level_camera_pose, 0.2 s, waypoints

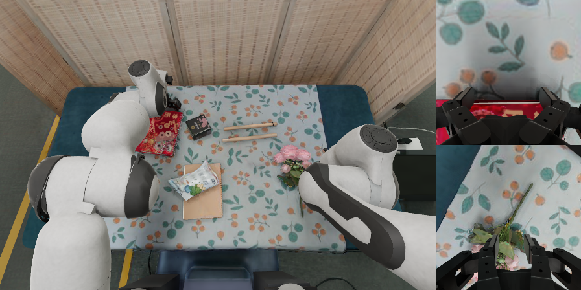R 305 725 191, 0 100 0, -85 0 -53, 34. L -240 862 567, 3 98 19, 99 0 -15, 85. Camera 878, -1 91 41, 100 1 0
R576681298500600500415500447034 L440715392503598519599500485085

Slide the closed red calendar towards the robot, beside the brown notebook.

L441715382502599512598500479085
